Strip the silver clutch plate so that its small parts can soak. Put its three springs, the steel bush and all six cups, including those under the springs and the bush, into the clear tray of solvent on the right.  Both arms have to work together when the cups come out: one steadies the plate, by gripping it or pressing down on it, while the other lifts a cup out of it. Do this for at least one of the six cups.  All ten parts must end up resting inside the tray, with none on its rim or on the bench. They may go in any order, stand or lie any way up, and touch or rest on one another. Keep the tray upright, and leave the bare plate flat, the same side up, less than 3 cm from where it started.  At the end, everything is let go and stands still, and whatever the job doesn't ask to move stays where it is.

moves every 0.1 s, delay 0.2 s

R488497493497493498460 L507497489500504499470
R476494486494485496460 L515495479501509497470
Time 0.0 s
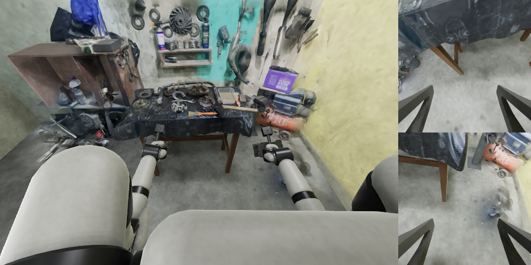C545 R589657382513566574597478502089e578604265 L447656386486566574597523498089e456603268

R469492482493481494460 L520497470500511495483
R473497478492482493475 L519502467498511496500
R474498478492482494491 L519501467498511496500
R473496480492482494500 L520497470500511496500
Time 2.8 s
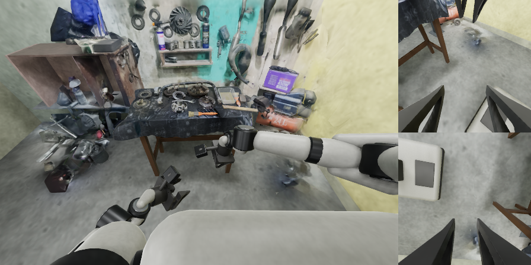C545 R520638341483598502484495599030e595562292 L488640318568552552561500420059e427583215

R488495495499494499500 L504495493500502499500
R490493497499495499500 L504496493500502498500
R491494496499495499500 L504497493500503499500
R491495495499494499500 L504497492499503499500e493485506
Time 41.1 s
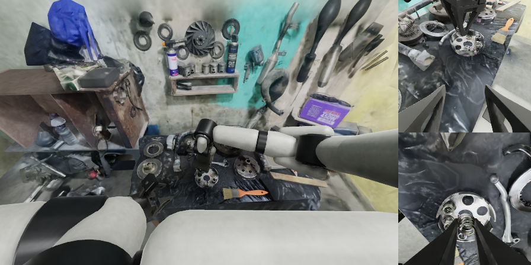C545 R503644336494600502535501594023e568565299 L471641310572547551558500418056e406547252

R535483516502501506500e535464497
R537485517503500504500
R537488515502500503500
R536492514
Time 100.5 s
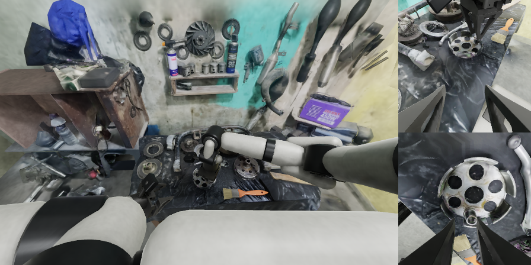C545 R509649328499600498543502590030e571571296 L471641310572547551558500418055e406547252

R501501507
R498500507
R499503505
R497500504
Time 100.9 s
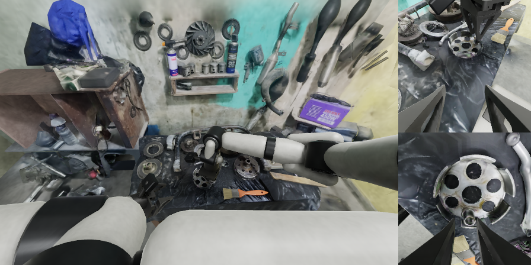C545 R511650328499600499544502590030e571569297 L471641310572547551558500418055e406547252

R497497505
R496495505e498493503
R496495505
R497494506
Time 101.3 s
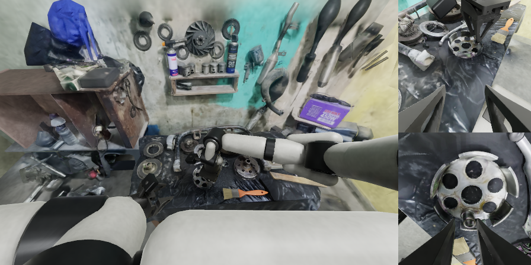C545 R511652328499600498544502590030e571569297 L471641310572547551558500418055e406547252

R496493507
R497495505
R498496504
R500497503
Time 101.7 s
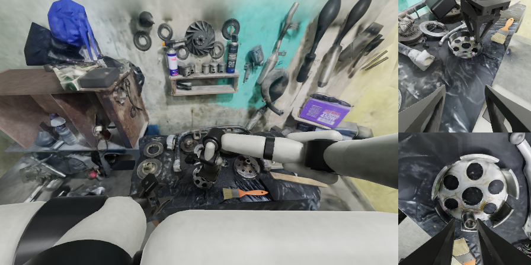C545 R510652328499600499543501590030e571568297 L471641310572547551558500418055e406547252

R500498502
hold
hold
hold
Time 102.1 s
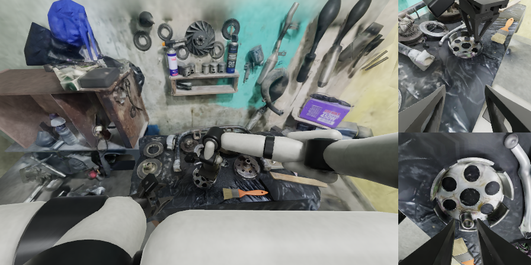C545 R510651329499600500543501590030e571567298 L471641310572547551558500418055e406547252

R501502500
R503505500
R504506499500501499500
R503507498
R503508497
R500507497
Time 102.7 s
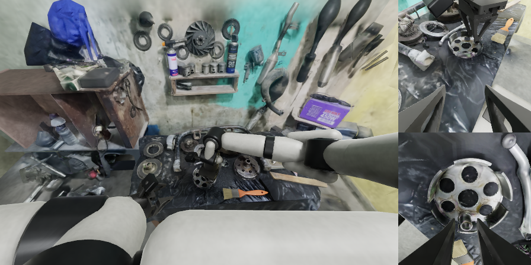C545 R511652330499600500544501590030e571567298 L471641310572547551558500418055e406547252

R499507497e496497502
R499509496e496497502
R501506496
R499503499
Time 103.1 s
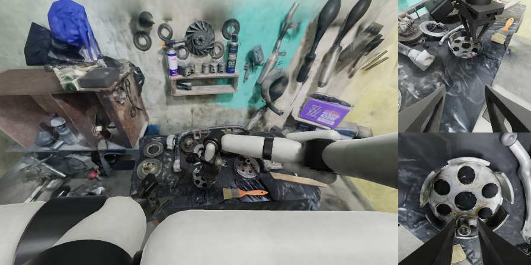C545 R511654330499600501545500589030e570568298 L471641310572547551558500418055e406547252

R499504498
R500504497
R501504496
R501505496
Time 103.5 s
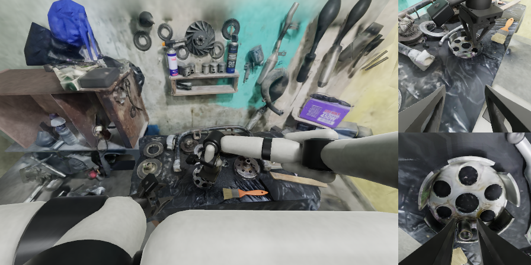C545 R511656330499600500546501589030e569567298 L471641310572547551558500418055e406547252

R501505497
R500504497
R500504497
R500505497
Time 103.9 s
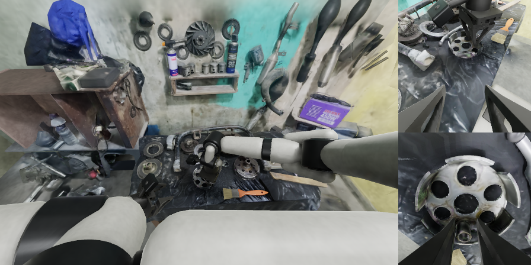C545 R511657330499600500546500589030e569567298 L471641310572547551558500418055e406547252

R501505496
R501504496
R501504496
R501504496
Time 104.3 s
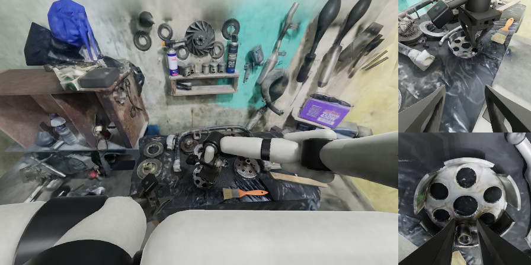C545 R511657331499600500545500589030e568567298 L471641310572547551558500418055e406547252

R500500500500500500500
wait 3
R500501499500500500487
R500501499500500500487
R501501499500500500492
hold
hold
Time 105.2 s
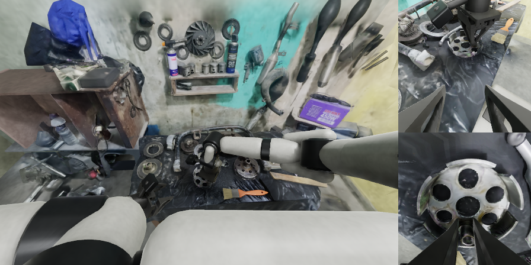C545 R510657331499600500545500589019e568567298 L471641310572547551558500418055e406547252

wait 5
R500500499500500500510
R500500499500500500510
R500500499500500500507
hold
hold
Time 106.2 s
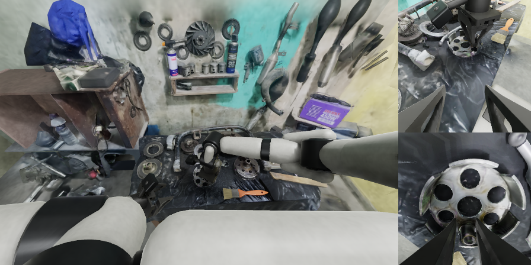C545 R510657330499600500545500589027e568567298 L471641310572547551558500418055e406547252

hold
R500498499
R500497499
R503497498
R506497497
R507497498
R504498498
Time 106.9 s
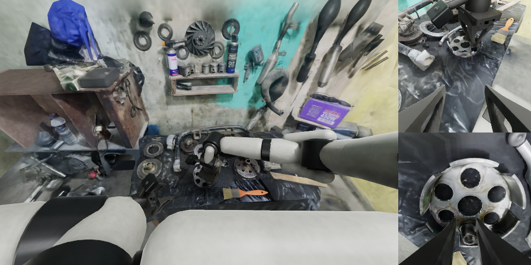C545 R510657330499600501545500589028e569568298 L471641310572547551558500418055e406547252

R501498498
R500497498
R500497498
R500498498
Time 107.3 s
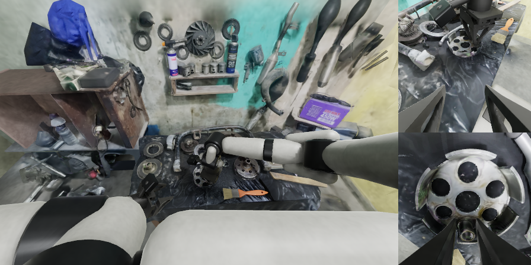C545 R512657330499600501545499589028e570567298 L471641310572547551558500418055e406547252

R501498500
R502498500
hold
hold
hold
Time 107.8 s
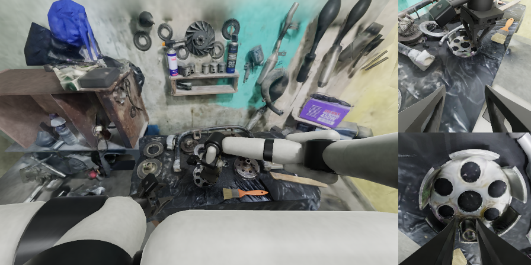C545 R512657330499600501545500589028e570567298 L471641310572547551558500418055e406547252

hold
R499500501
R499502502
R499502502
R499503501
R499503501
R499503501
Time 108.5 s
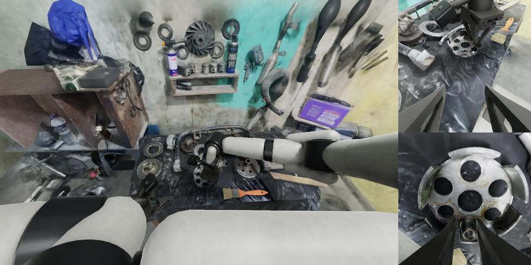C545 R512657329499600500546501589028e570567298 L471641310572547551558500418055e406547252

R500500500
hold
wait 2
R500501500500500500489
R499501500500500500489
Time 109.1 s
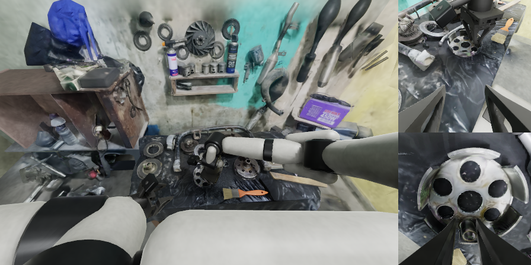C545 R512657330499600500546500589028e570567298 L471641310572547551558500418055e406547252

R499501500500500500494
R498500500500500500495
R499500500500500500495
R500501500500500500495
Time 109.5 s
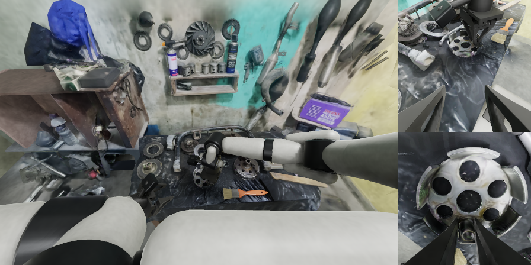C545 R512657330499600500546500589023e570567298 L471641310572547551558500418055e406547252

R500499500500500500505
R500496500
R499493500
R498490500
R497481501
R498473503
R501467506501500503500
R505463511503499505500
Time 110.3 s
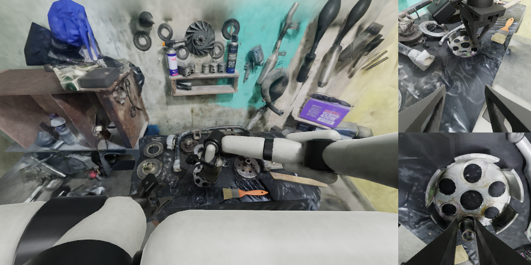C545 R510654329498600500545501589023e571567298 L471641310572547551558500418055e406547252

R517468516504499505500
R524473518504500506500
R530479520504500506500e530465496
R533483521504499505500e528466494
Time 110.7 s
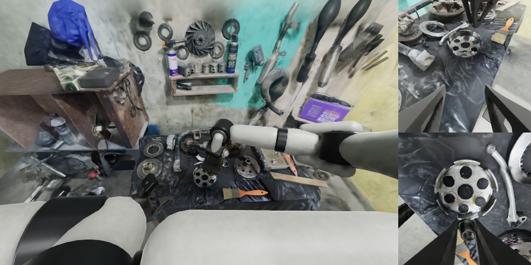C545 R511643331492600502544501590023e577562298 L471641310572547551558500418055e406547252

R535487521503499502500
R534489520
R533493519500499499500
R533494519
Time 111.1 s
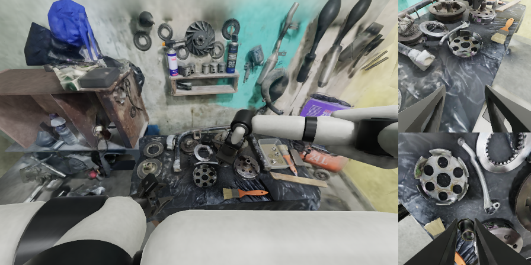C545 R522637339484598507543501590023e588550296 L471641310572547551558500418055e406547252

R536495520501499499500
R535496519
R536497519
R535497519500499499500
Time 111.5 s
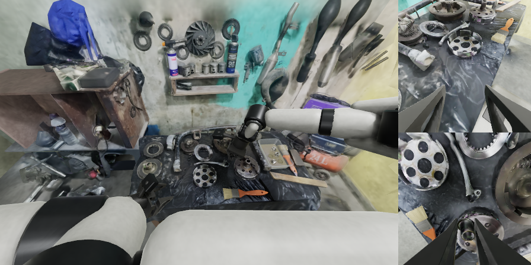C545 R534635346482598507541501591023e592543294 L471641310572547551558500418055e406547252

R534496519
R535496519
R534496519501499499500
R534496518
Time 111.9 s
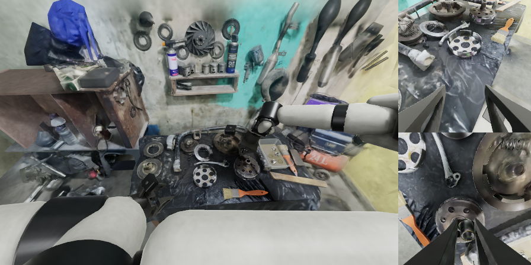C545 R546636353482598506540502592023e594539292 L471641310572547551558500418055e406547252

R534497518
R533497519500499499500
R533498520
R531498521e502505500
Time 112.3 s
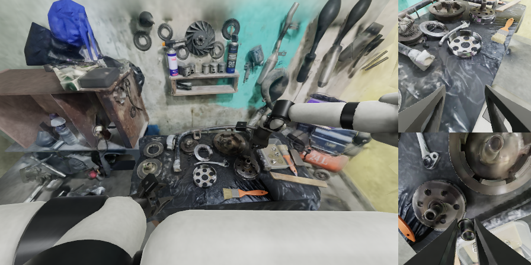C545 R561636360483598506538501592023e596538291 L471641310572547551558500418055e406547252

R529501520501499500500e501508501
R528507515
R529513512498500497500
R523514514497499495500
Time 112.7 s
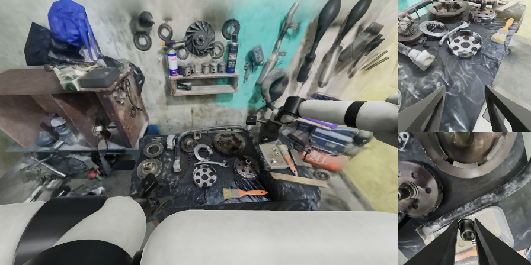C545 R574636369484598507537499593023e595540292 L470641310572547551558500418055e406547252

R511515514497498494500
R506518511498499495500
R499512506
R497513503498499498500
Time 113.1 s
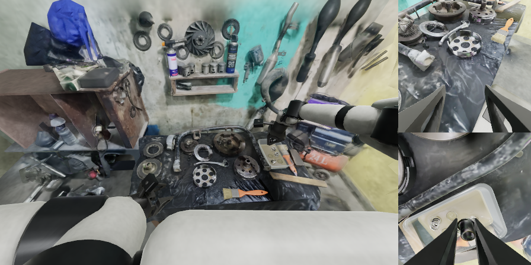C545 R586642372492600504537499593023e591544295 L471641310572547551558500418055e406547252

R499512503499499496500
R496511503
R495510501499500499500
R497507503
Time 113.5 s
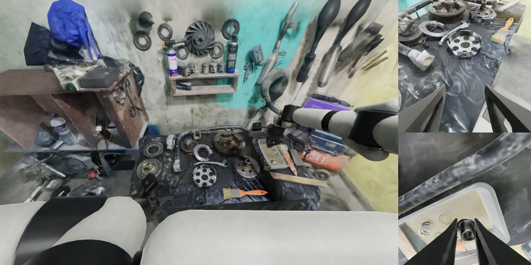C545 R587649374497600501535500594023e585549298 L471641310572547551558500418055e406547252

R498506503500500499500
R496505502
R495505501
R496505502
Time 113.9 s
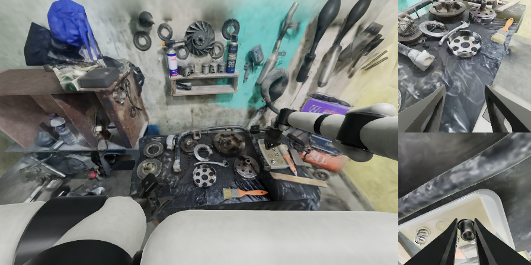C545 R587653374499600501535500594023e582552300 L471641310572547551558500418055e406547252

R497505502
R497504501
R496501502
R497498503
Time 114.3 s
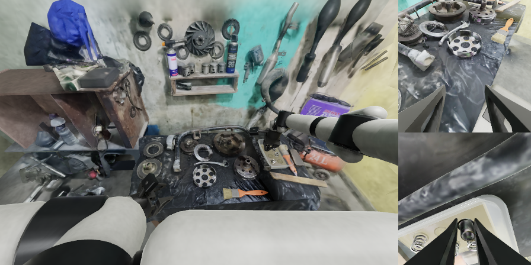C545 R587656374499600500535500594023e580553300 L471641310572547551558500418055e406547252

R497496503
R497496503
R498497502
R498497501
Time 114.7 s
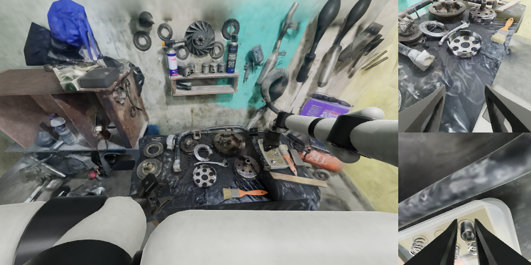C545 R587656374499600500535500594023e579554300 L471641310572547551558500418055e406547252

R498497502
hold
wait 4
R500499500500500500514
R500499500500500500510
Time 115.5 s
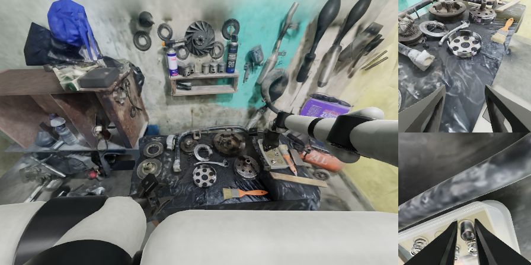C545 R586656374499600500535500594023e579554300 L471641310572547551558500418055e406547252

R500499500500500500506
hold
hold
hold
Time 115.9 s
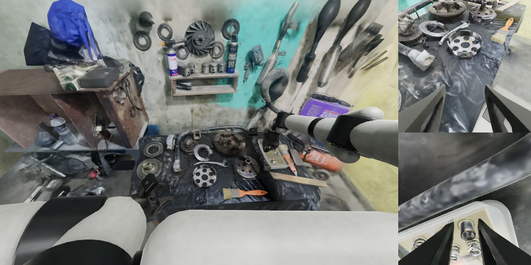C545 R586656374499600500535500594033e579554300 L471641310572547551558500418055e406547252

R501490500
R501481500
R503470501
R507464501
R514467494
R518471488
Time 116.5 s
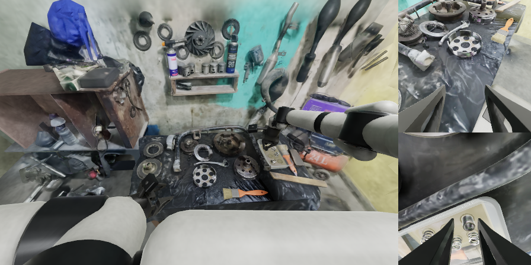C545 R584649374498600500534500594033e583549299 L471641310572547551558500418055e406547252

R525480481
R527485478
R526488479
R523490481
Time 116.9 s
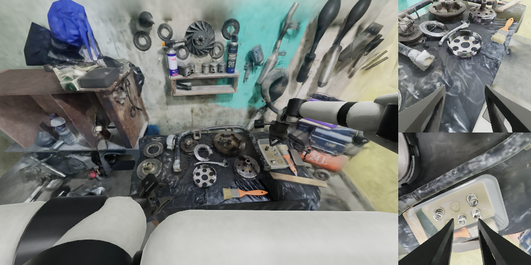C545 R588639369498600500533501594033e592540294 L471641310572547551558500418055e406547252

R515493489
R512495489
R510495489
R511495489
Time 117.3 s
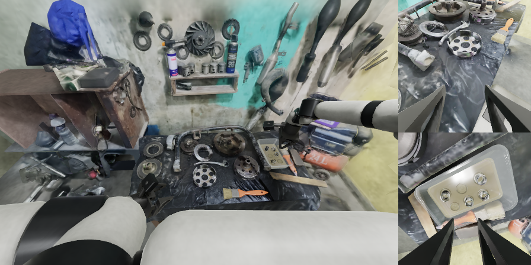C545 R595636363498600500534500594033e598536289 L471641310572547551558500418055e406547252

R512495492
R509496492
R507497493
R507497494
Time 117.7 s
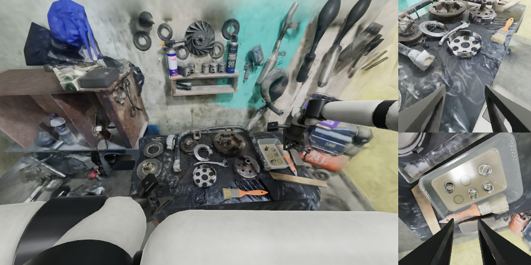C545 R598635359499600500535500594033e601533286 L471641310572547551558500418055e406547252

R506497494
R505497494
R506497493
R505498495
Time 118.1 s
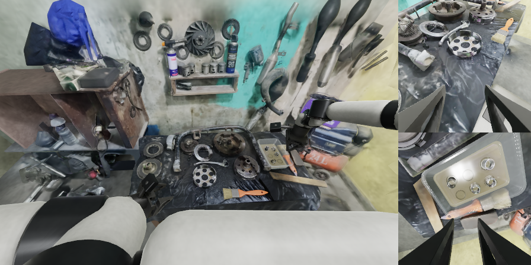C545 R600634357499600500535500594033e602532285 L471641310572547551558500418055e406547252

R503499498
hold
hold
hold
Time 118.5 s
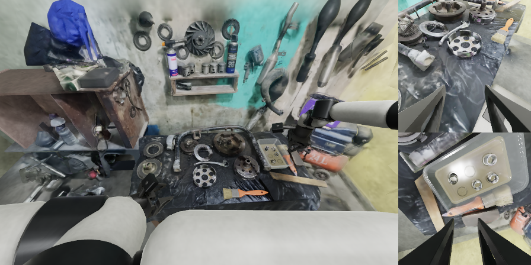C545 R601633356499600500535500594033e603531283 L471641310572547551558500418055e406547252

hold
hold
hold
hold
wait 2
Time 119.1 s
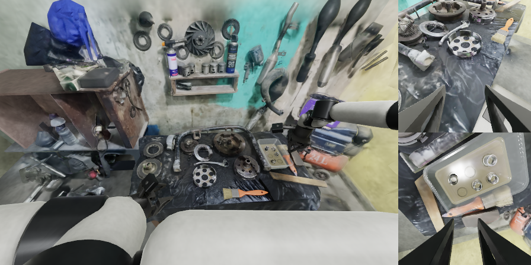C545 R601633356499600500535500594033e603531283 L471641310572547551558500418055e406547252

hold
hold
hold
hold
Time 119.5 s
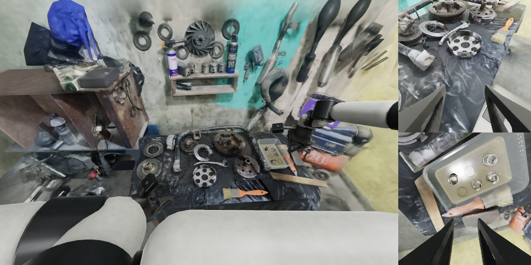C545 R601633356499600500535500594033e603531283 L471641310572547551558500418055e406547252

done
